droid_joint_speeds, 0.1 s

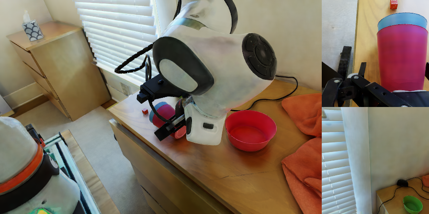R joints -17 14 -5 -148 50 128 19, 344 -18 33, -7 65 -75, 100 9 -1, 88. Camera 117 -385 434, 39 69 -61, 79 -59 -17

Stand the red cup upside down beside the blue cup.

[-0.31, 0.53, 0.00, 0.44, -0.03, -0.73, -0.25, 0.00]
